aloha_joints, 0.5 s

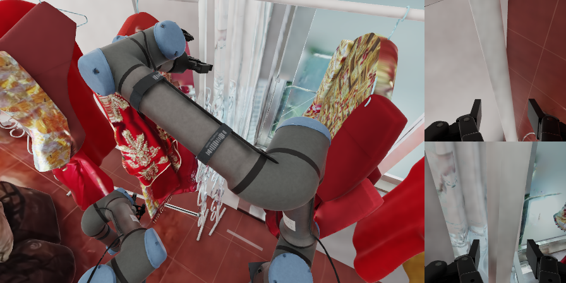R joints -35 -109 -49 -138 27 118, 609 -51 1629, 62 -67 -41, -74 -68 0, 53. L joints -50 -208 -62 55 67 133, 642 511 582, 83 19 -53, -56 37 -74, 52. Camera -79 -40 1960, 68 -4 -74, -5 -100 1
[-0.874, -3.629, -1.076, 0.952, 1.173, 2.328, 0.60, -0.609, -1.895, -0.854, -2.416, 0.470, 2.056, 0.60]

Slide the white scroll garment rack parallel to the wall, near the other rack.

[-0.911, -3.686, -0.896, 0.837, 1.209, 2.313, 0.60, -0.605, -1.880, -0.874, -2.415, 0.472, 2.061, 0.60]
